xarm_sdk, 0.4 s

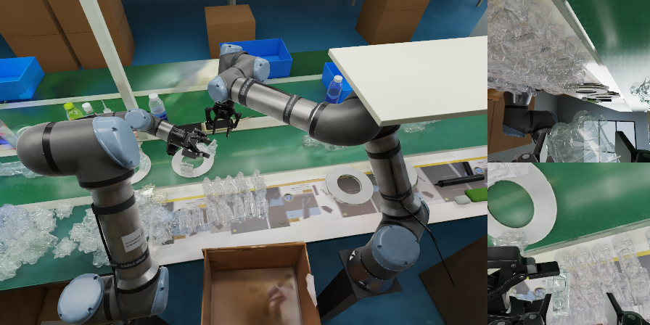R 537 19 225, -38 22 -90, -33 -94 -9, 52. L 507 68 166, -36 -87 -34, 93 -38 -3, 66. Camera -221 47 960, 63 -10 -77, -16 -99 0
right.set_servo_cartesian([537.4, 19.2, 225.1, -174.4, 25.3, -16.8])
right.set_gripper_position(505)
left.set_servo_cartesian([507.3, 68.0, 166.0, -174.7, 69.9, 72.8])
left.set_gripper_position(640)

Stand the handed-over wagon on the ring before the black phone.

right.set_servo_cartesian([524.7, 43.3, 237.3, -170.9, 28.4, -18.2])
left.set_servo_cartesian([507.0, 68.0, 166.1, -174.7, 69.9, 72.9])
left.set_gripper_position(252)
